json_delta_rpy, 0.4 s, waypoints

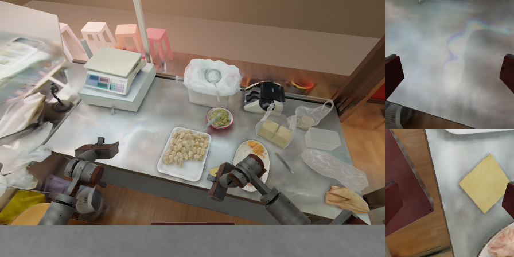R 371 -102 98, 29 15 -94, 88 -42 20, 84. L 551 427 162, 74 3 -67, 3 -100 -1, 84. Base. Camera 62 0 960, 59 0 -81, 0 -100 0

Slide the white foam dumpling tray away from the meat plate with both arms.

{"left": {"position": {"x": -0.2, "y": 0.2, "z": -0.1}}, "base": {"forward": 3.7, "left": 11.5, "turn_left": 2.3}}
